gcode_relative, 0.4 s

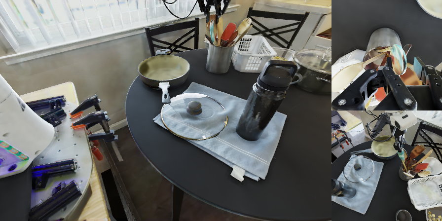R 773 190 275, 21 9 -97, -41 91 0, 40. Camera 210 -402 481, 33 65 -69, 87 -49 -4

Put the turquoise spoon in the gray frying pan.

G91 G1 X4.0 Y1.3 Z-16.2 A0.2 B0.1 C0.1 S40.4
